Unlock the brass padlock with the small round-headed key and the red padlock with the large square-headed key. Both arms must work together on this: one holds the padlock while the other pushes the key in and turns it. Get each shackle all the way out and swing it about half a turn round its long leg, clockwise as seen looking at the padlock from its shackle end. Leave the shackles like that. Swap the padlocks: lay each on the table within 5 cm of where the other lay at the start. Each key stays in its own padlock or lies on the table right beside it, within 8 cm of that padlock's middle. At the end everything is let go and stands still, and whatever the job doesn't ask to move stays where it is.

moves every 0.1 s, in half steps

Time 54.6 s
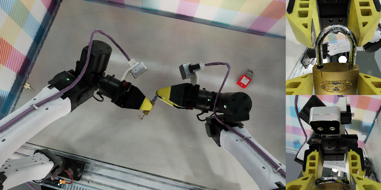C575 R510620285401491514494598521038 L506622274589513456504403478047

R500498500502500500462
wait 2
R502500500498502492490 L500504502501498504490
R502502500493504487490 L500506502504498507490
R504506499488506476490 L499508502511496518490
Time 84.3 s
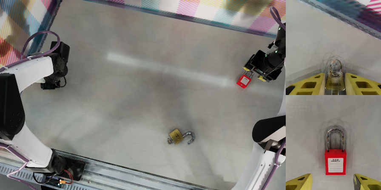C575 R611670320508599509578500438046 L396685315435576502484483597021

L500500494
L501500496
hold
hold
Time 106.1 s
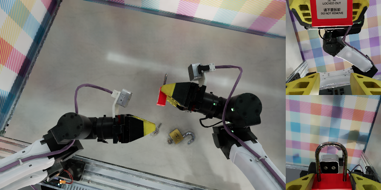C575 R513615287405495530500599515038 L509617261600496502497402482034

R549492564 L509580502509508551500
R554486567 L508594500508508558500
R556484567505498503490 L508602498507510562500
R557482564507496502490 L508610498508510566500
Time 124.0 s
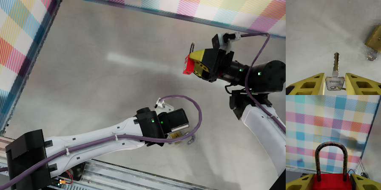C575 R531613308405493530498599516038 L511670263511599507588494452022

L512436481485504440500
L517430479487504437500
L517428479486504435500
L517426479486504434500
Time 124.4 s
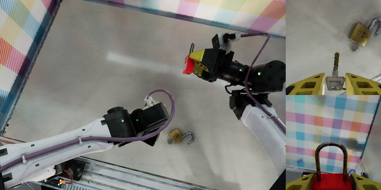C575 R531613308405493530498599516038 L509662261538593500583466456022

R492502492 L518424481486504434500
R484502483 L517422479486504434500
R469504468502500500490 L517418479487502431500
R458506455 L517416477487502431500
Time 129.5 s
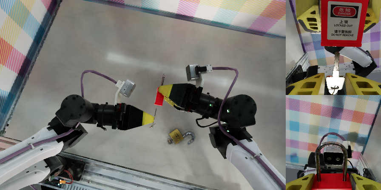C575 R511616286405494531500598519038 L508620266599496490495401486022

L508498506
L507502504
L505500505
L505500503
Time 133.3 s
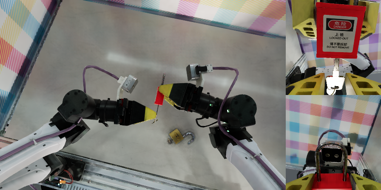C575 R511616287405494532500598519038 L509619269600496491495401489022

hold
L499498496
L500498494
L500498494
L500498494
L500498494
L499498494
L499500494
L499500496
L499500496
L499500496
L500498498
L500498500
L501498504502504500500
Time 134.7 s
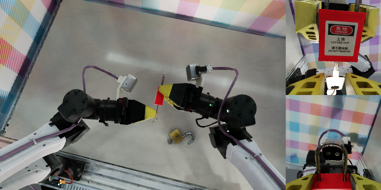C575 R511616286405494531500598519038 L509619270600496492496401489022

L500498506
L500496508502504501500
L501496512
L501496514
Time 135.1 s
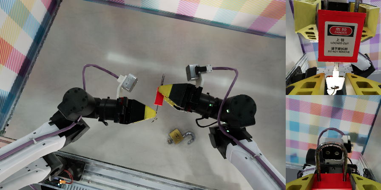C575 R511616286405494531500598519038 L509619270599497490496401488022

L502496516502502501500
L501496514500504494500
L501496512499504486500
L502496510497504478500
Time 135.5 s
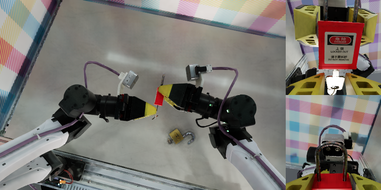C575 R511616286405494531500598519038 L509619271599496489494401487022

L499496502494506475500
L497498495493508473500
L494496493493510471500
L494496493495506489500
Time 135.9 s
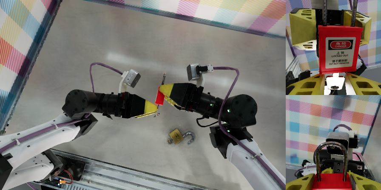C575 R511616287405494532500598519038 L510618273598483487481402489022

L494496491497502505500
R496500499 L492498492499500511500
L494498493498500509500
L497500495
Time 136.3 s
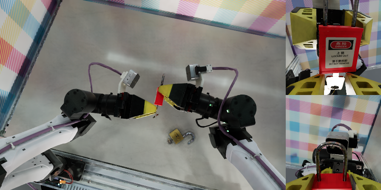C575 R511616286405494531500598519038 L510618272598485487484402490022

L497498497
L497498497
L499498496
hold
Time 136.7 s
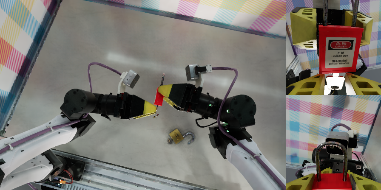C575 R511616286405494531500598519038 L510618272598486487485402490022

hold
hold
hold
hold
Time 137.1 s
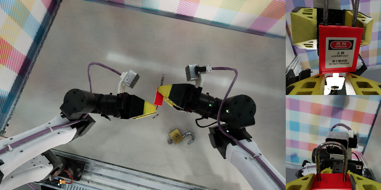C575 R510616286405494531500598519038 L509618272598486487485402490022

L500500502500500500514
L501500504501500498509
hold
L501500504
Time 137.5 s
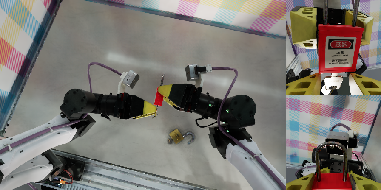C575 R510616286405494531500598519038 L509618272598486487485402490031

L501500504502494501500
L503500503503488503500
L504502501506478507500
L507506504507466511500
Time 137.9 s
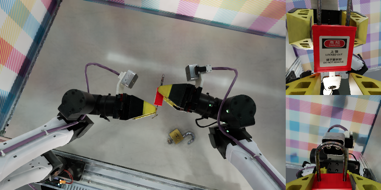C575 R510616286405494531500598519038 L509617272599487489486402488031

L509512504508458515500
L507514502512456516500
L505514505512460514500
L503514505511466512500
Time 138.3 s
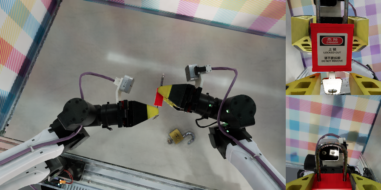C575 R510616286405494530500598519038 L511617271600494507496402483031

L502514508508476508500
L500514506505484505500
L500514506503490503500
L499514504503492503500
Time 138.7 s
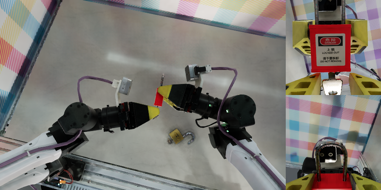C575 R510616286405494530500598519038 L511617272599496514499402479031

L499514502500494502500
L499512502500494502500
L498512500
L498512499
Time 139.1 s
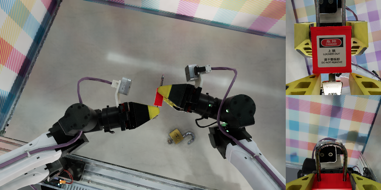C575 R510616286405494530500598519038 L511618272599497517500402479031

L500510498
L500506500
hold
hold
hold
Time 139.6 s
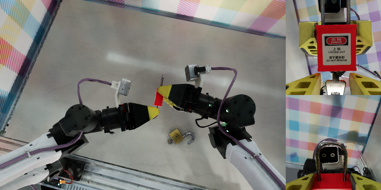C575 R510616286405494530500598519038 L511619272598498517501402479031

L500500500500502500469
L500498500500502500469
L500500500500502500479
L500500500500500500479
L500500500500500500479
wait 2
L499498502501502504490
L500498506501504506490
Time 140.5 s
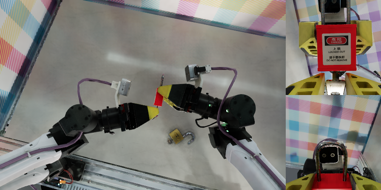C575 R510617286405494530500598519038 L511619272598498517501402479022

L500498506502506510490
L498496509501508512490
L502496510499502504490
L504496509497496495490
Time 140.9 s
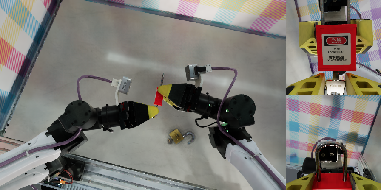C575 R510616286405494531500598519038 L511619272599500515503402478022

L505494511497492486490
R499498496 L507492513495488481490
R499500496 L504492517497490486490
R499500496 L503492520497492495490
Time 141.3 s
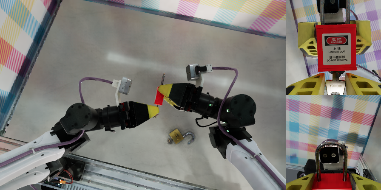C575 R511616287405494532500598519038 L511619273599495516498402478022

R499500496 L501492520499496502490
R499500496 L501492520498498507490
R499500496 L500492518498500507490
R499500496 L500494518
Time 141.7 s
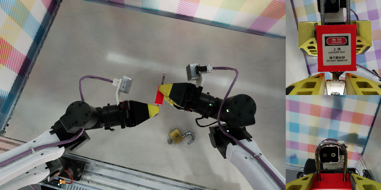C575 R511616287405494532500598519038 L511619273599496514499402479022

R499500496 L502494516
R499500496 L502494516
R499500496 L502494516
R499500496 L502494516
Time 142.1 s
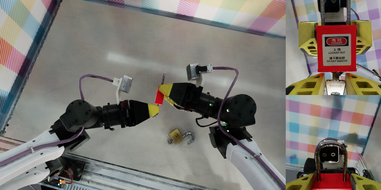C575 R511616287406494532500598519038 L511619273599497514500402479022

R499500496 L499494515
R499500496 L499494513
R497500495 L499494511
R497500495 L499494511501494498490
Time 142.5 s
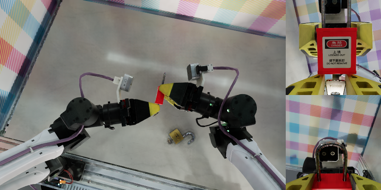C575 R511616287406494532500598519038 L511619274599498514501402480022

R497500495 L498496509
R497500495 L498496509
R497500495 L498496509
R497500497 L500496506
R497500497 L500496506
R499500496 L500496506
R499500496 L500496506
R499500496 L500496506
R499500496 L500496506
L500498506
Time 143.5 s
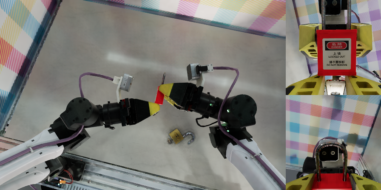C575 R511616287406494532500598520038 L511618274599498514501402479022

L500498506
L499498504500500506490
L499496502499504515490
L500496502498500507490
R497502495 L501498498497498497490
R494504493 L501496496497494486490
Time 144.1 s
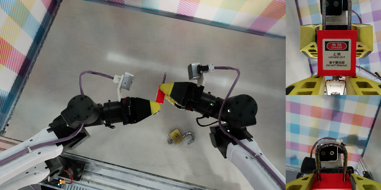C575 R512616288406494533500598520038 L512618275599501515504402480022

R494504493 L503496495495490481490
R494504493 L501496496498496490490
R497504495 L500496498500502500490
R495504495 L499498496
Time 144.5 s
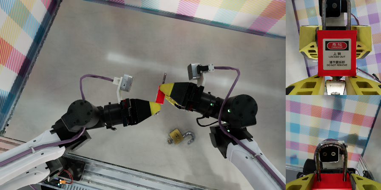C575 R512616287406494533500598520038 L512618275598497518500402480022

R495504495 L499498496
R495504495 L501498496
R495504495 L501498496
R495504495 L499498496
R495504495 L499498496
R495504495 L499498496
R495504495 L501498496
R495504495 L500498490499504504514
R495504495 L498498484499504504510
R495504495 L499498480499504504508
R497504495 L499502480499504504500
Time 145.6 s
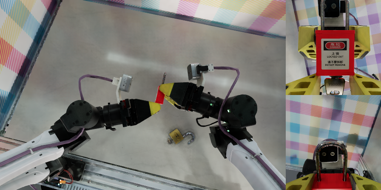C575 R511616287406493533500598520038 L512618274598497518500402480032

R497504497 L501502477499504504500
R497504497 L502502475499504504500
R497502497 L503502470499504504500
R500502498 L502502473499506504500
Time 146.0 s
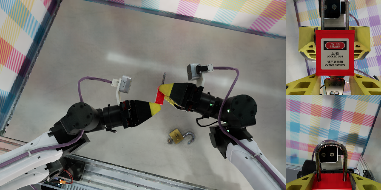C575 R511616287405494532500598520038 L512618274598498521502402480032

R500504498 L502502473501508504500
L502504475500510502500
L502502475500510502500
L502502475499510502500
